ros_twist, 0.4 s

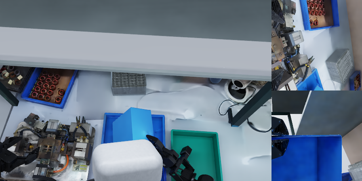R 333 -71 222, 57 75 34, -9 47 -88, 6. L 269 442 243, 74 -32 -59, -39 -92 1, 92. Camera -5 -30 1265, 49 3 -87, 7 -100 1

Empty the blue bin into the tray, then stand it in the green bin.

right_twist: {linear: {x: 0.001, y: 0.000, z: 0.050}, angular: {x: 0.26, y: 0.03, z: 0.00}}
right_gripper: {position: 0.000}
left_twist: {linear: {x: 0.000, y: 0.000, z: 0.000}, angular: {x: 0.00, y: 0.00, z: 0.00}}
left_gripper: {position: 0.092}
